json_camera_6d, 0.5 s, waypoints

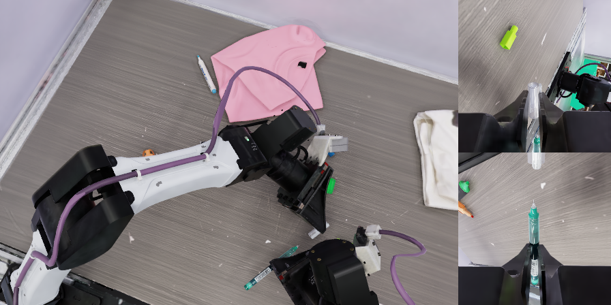R 89 196 614, -19 -18 97, 49 83 25, 9. L 167 129 650, 75 59 30, 32 7 -94, 11. Camera 740, -1 -34 -94
{"right": {"position": [0.089, 0.196, 0.614], "rotation": [0.848, -0.525, 0.071, 0.494, 0.832, 0.251], "gripper": 0.009}, "left": {"position": [0.167, 0.129, 0.650], "rotation": [0.578, -0.804, 0.137, 0.320, 0.069, -0.945], "gripper": 0.011}}

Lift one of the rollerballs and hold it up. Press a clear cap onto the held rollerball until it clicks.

{"right": {"position": [0.095, 0.195, 0.616], "rotation": [0.846, -0.529, 0.070, 0.499, 0.830, 0.248], "gripper": 0.000}, "left": {"position": [0.167, 0.130, 0.645], "rotation": [0.583, -0.801, 0.138, 0.312, 0.064, -0.948], "gripper": 0.000}}
